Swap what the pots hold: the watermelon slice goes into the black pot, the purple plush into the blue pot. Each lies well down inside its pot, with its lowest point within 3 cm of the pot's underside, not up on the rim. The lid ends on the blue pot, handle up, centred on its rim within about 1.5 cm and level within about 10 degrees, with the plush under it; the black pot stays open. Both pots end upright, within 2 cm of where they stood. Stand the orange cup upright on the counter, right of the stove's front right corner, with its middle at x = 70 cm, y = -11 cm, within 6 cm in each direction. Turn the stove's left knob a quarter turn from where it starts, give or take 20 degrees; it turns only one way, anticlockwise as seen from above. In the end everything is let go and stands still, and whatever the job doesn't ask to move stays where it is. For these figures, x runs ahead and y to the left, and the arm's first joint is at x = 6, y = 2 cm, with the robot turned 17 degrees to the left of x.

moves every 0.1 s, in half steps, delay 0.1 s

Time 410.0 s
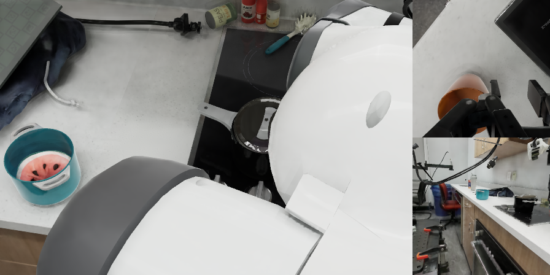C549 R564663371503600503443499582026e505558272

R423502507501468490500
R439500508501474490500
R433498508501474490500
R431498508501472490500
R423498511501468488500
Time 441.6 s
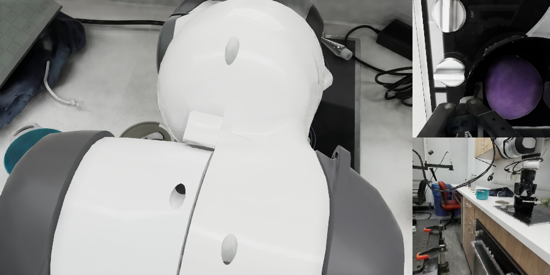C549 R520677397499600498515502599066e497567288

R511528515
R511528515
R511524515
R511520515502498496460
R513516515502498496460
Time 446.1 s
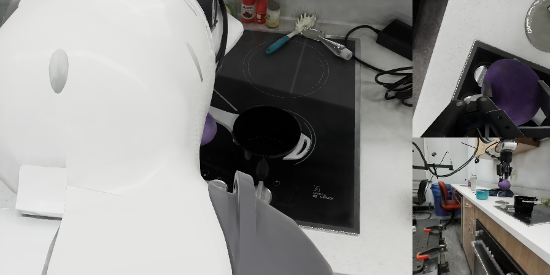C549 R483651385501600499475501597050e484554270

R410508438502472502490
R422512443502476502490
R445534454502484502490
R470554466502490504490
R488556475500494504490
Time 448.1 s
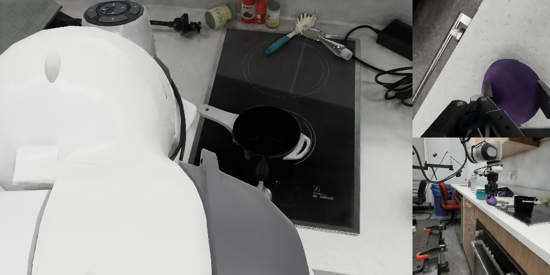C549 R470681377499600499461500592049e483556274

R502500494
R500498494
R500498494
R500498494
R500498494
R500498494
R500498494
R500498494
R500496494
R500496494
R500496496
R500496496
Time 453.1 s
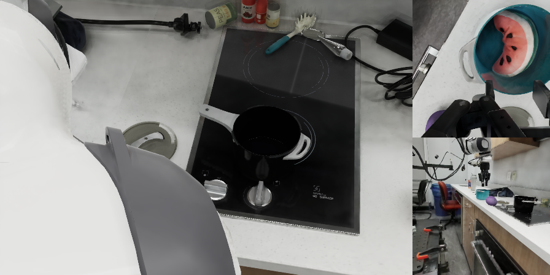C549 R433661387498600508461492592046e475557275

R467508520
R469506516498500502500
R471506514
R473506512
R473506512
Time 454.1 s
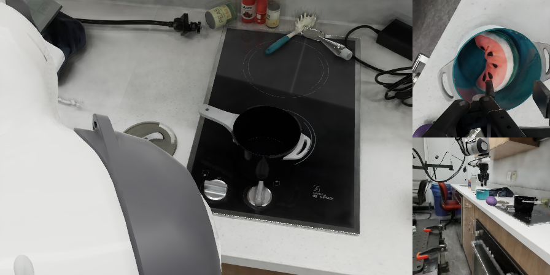C549 R426661390497600510461490592046e473559279

R494504504
R494504504
R494504504
R496504504
R498504504
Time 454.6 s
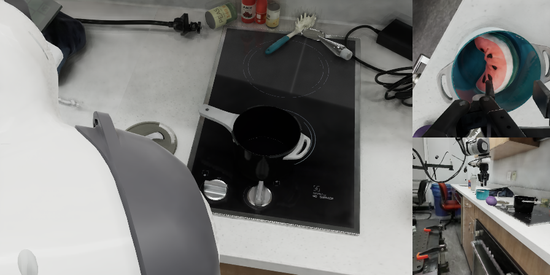C549 R425662390497600508461492592046e473560280

hold
hold
hold
R502498498
hold
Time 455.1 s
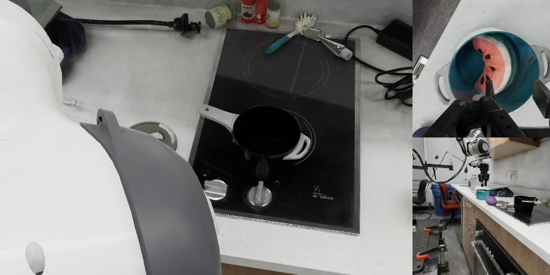C549 R425662391497600507461492592046e473561281

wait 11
R500524498502502500500
R500550500
R500574500
R498588506
R495586508
R497576512
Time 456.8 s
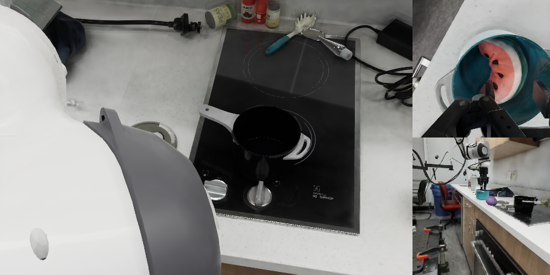C549 R426672389498600506461493592046e473562283

R497560512
R497548512
R495534510504502500486
R495524508504502500486
R496518506504502500489
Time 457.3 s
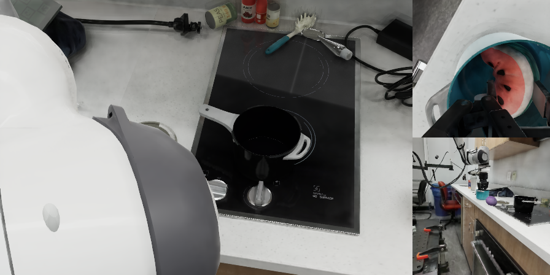C549 R426678390497600506462493592033e473564286

R498518504
R498518504504518500500
R500518504504534500500
R500518506504546500500
R502516506504550500500
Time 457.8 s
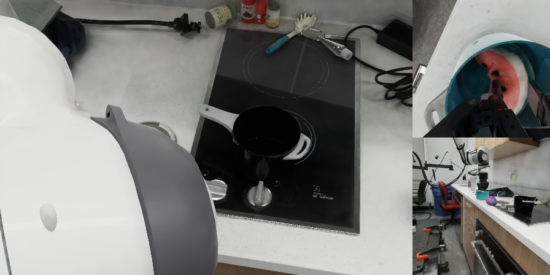C549 R426679390498600507474493596031e473564286

R504514506504552500500
R506514506504554500500
R506512506504556500500
R506512506502556498500
R506512504502540498514
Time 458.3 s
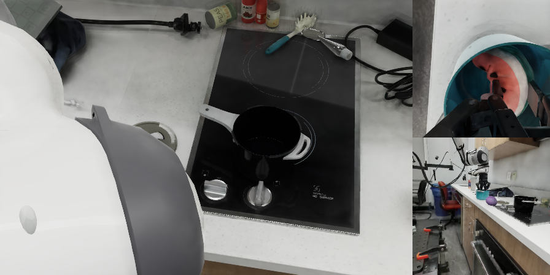C549 R427679390500600508507492599031e471564286

R506512504502522498514
R506490500502510498511
R504466496
R502436498
R500412500
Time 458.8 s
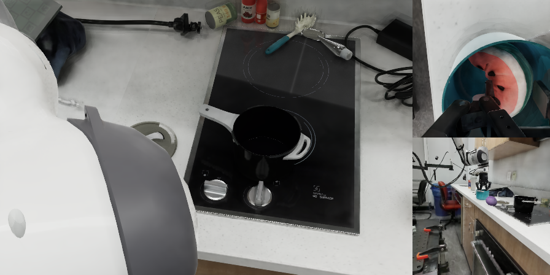C549 R428677390502600508516491598046e470563285

R497428508494502502540
R493458512488500503540
R489488515482498507539
R487508521479496509530
R486518529479496509520
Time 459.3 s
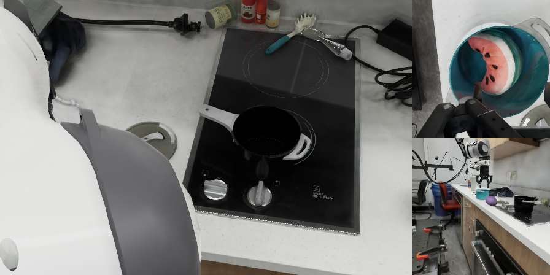C549 R429666390503600503517497598076e471562283

R486520529486496507511
R486518525491496507500
R485514519493496508500
R485508513495496508500
R485506511496496506500
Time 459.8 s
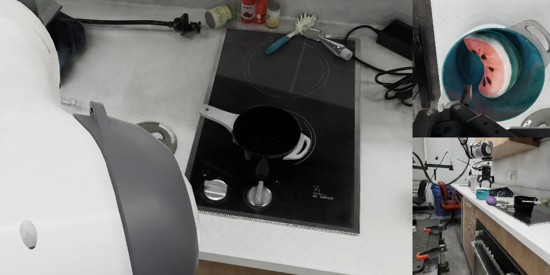C549 R429668392502600498517502598088e470565287

R487506511498496506500
R489508509498498504500
R493508508
R498504504
hold
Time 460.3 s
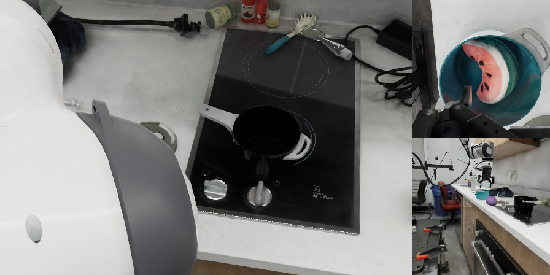C549 R427669394500600496516504599088e470567289

hold
R498498498
R498498496
hold
hold
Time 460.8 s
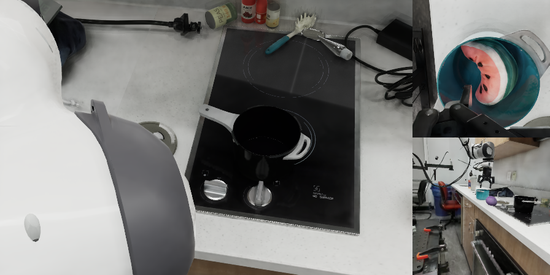C549 R427669394500600496516504599088e470567289

hold
R502498498
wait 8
R500520496
R498544496500504500500
R498564496
R496578502
R496580506
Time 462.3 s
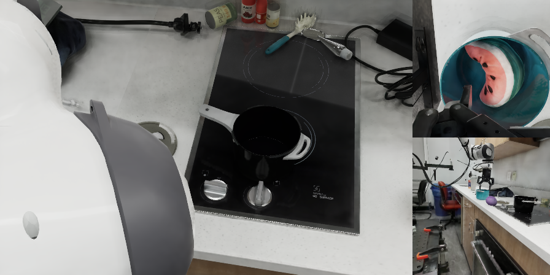C549 R427672392500600495517505598088e469567290

R496574506508502501500
R498562506516500499500
R498550504524500498500
R502538506530500494500
R504528506535500492500
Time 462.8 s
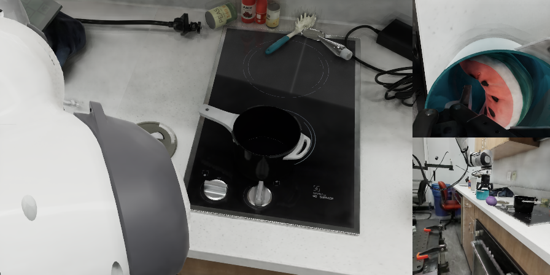C549 R426684393500600502518498598088e468569291

R508520507533498492500
R508518507528498494500
R506514504520498497500
R506514504518498497500
R504514506516498497500
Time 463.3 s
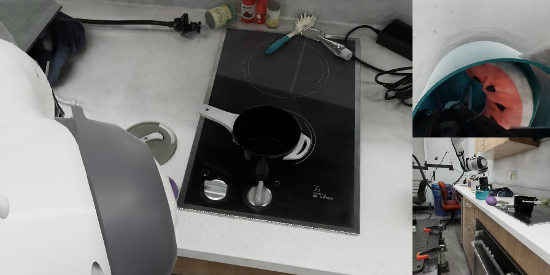C549 R427687395503599516518484597088e467567289

R503516508514498497500
R501518510510498499500
R501516508506498498500
R500516506
R500516506
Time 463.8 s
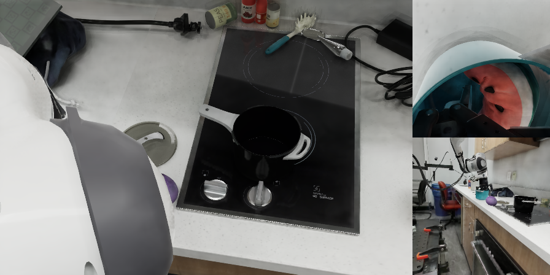C549 R428688396504598520518480596088e467567288

R500516506
R500516506
R500516506
R498514504
R498514504
R498514502
R498514500
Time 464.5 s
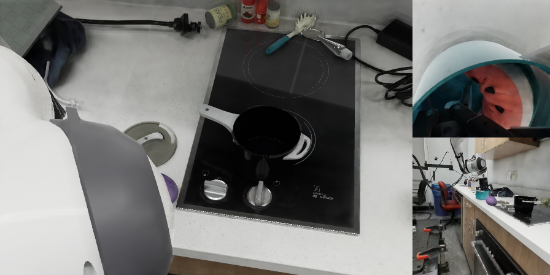C549 R428688397505597522517478596088e467567288

R498514500
R498512500
R498502496
R499492492
R499486492
R499478492
R499466486502500500493
R499456480504500500493
R499450478508500499495
R502454476514500499500
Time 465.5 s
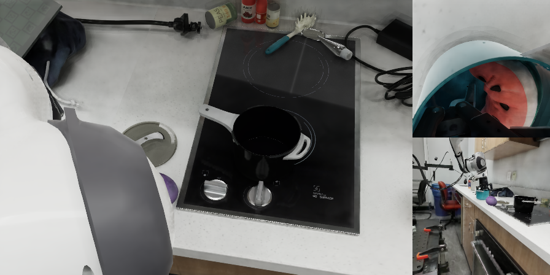C549 R427685396505597524517476596080e467565286

R502454476518500497494
R502452474520500497494
R501458482516500497500
R503462492512500499500
R502468502508500499500
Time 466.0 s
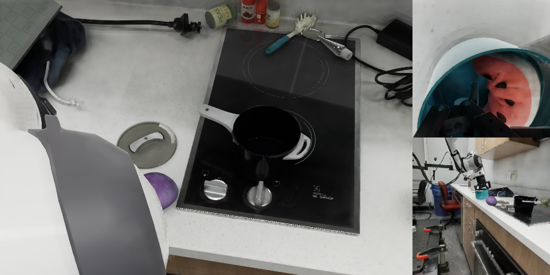C549 R427681394507594533516466593074e466562282

R504472504506502500500
R504476502
R502478500
R502478500
R500478498
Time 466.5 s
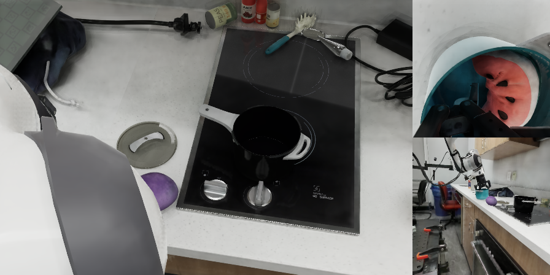C549 R427680395507593535516464592074e466561281

R500478498
R500480498
R502486496
R502492496
R502498496
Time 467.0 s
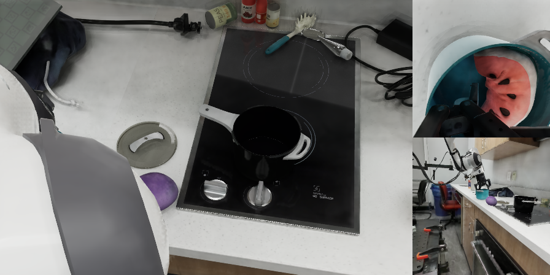C549 R427677395506593536517463592074e467561280

hold
R502504498
R500504498
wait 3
R502500500498500500493
R504498498498500500493
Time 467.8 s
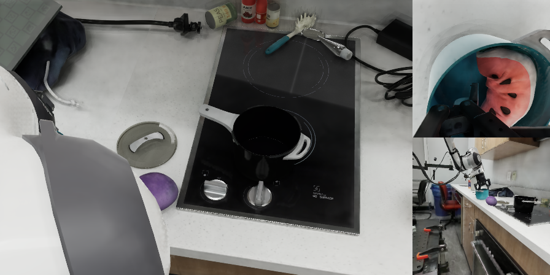C549 R427677394506593536517463592074e467560279

R506496504486500501489
R507498509474500504494
R507498510461498508495
R509502515455496509500
R505506516453494511494
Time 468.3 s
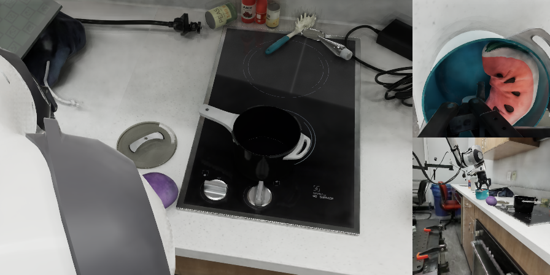C549 R430674393507597522519477595062e468561280

R497506520453494513494
R488506523451494515500
R486508525451494517500
R485510521453494517500
R481510519455496519500
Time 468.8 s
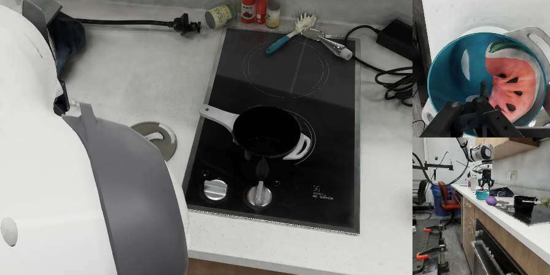C549 R433674392504600493520506598056e469567289

R479508521469496518500
R476504523481496517500
R476502523491494513500
R477502517495494514500
R479502515495496512500
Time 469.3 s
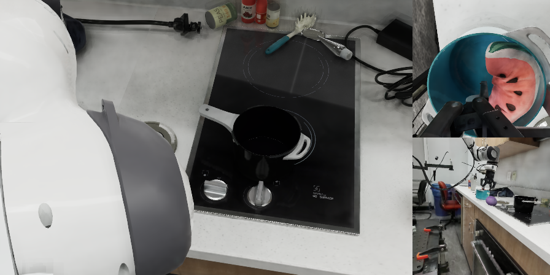C549 R432674392501598481520518596056e469574296

R481502511495496512500
R487502511497496510500
R493502510497498508500
R496502506
hold
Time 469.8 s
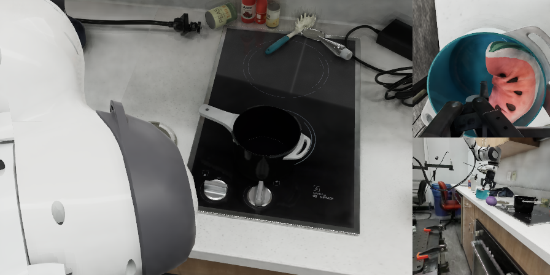C549 R430674394496598479517521596056e469575298

hold
hold
hold
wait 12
R503488486510500497506
R502476474520500495506
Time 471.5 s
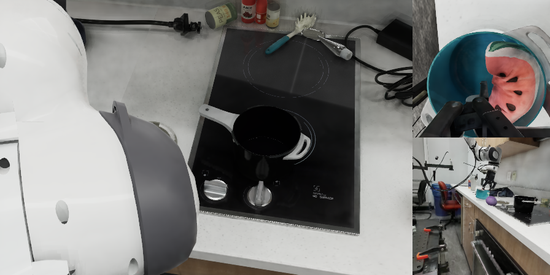C549 R430675394496598479517521596057e469574297

R500460476531500492500
R503442478535502490500
R504438474537502490500
R504446472539502490500
R504462476539502490492
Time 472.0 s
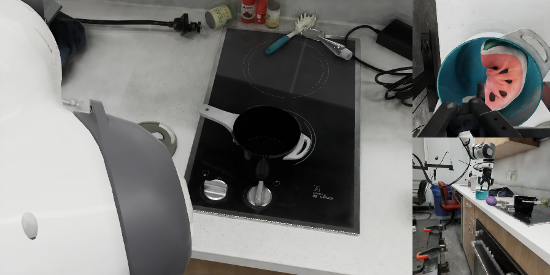C549 R426668392499600497517504599062e469566288

R505476480539502490492
R509484487528502494495
R513488491518502495500
R514488499512502497500
R514486505510500499500
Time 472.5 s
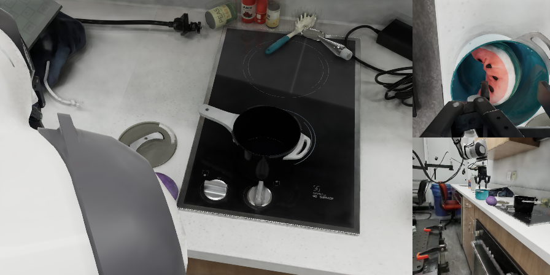C549 R425667388502599510517490598055e469560279

R511486509508500499500
R509486509506500498500
R506486506
R502490502
R500496500
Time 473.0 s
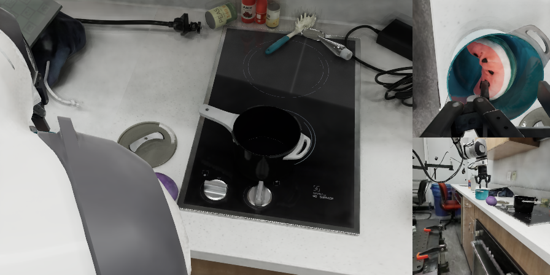C549 R427665389503599513517487598055e470559278

hold
hold
hold
hold
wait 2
R498510526490498501533
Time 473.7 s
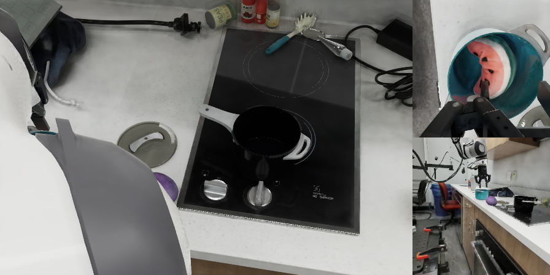C549 R427665389503599513517486598055e470559278

R497520548482494505533
R495528544472494506530
R490536533463494508521
R487548513469496508511
R484552499479496509500
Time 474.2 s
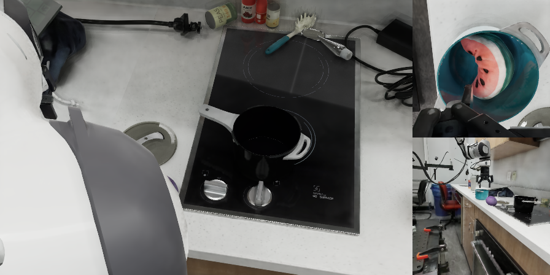C549 R428669392503600502517497599088e469563284

R484560495488494507500
R486564495490494507500
R486562497495494508500
R486560495500496506500
R488550493508496505500
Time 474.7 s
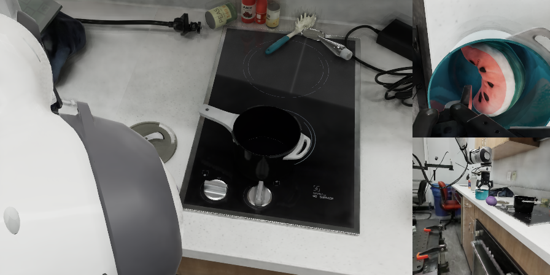C549 R428680391502600499517501599087e468567289

R491540491514496503500
R494530496522496499500
R500522498526498498500
R504516500526500496500
R506512498520500497500
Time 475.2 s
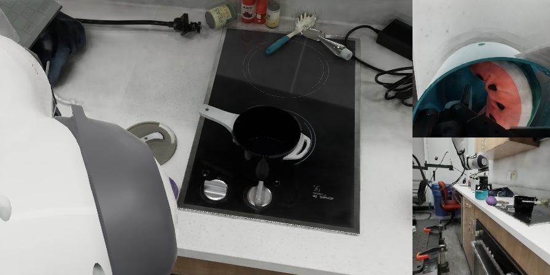C549 R426687393502599513515487598087e467567288

R506506498514500497500
R508508497510500499500
R508512499510500499500
R506514502508500499500
R506516504
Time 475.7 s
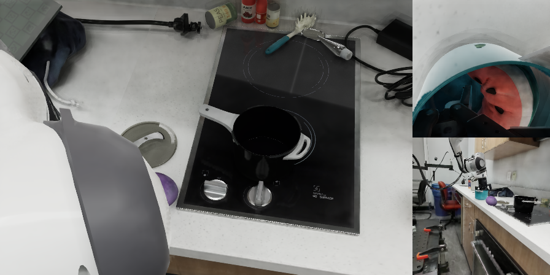C549 R426687395503598522514478597087e466566287

R506516502
R506516500
R506516500
R506516500
R506516500
R506516500
R504514500
R504514498
R504504494
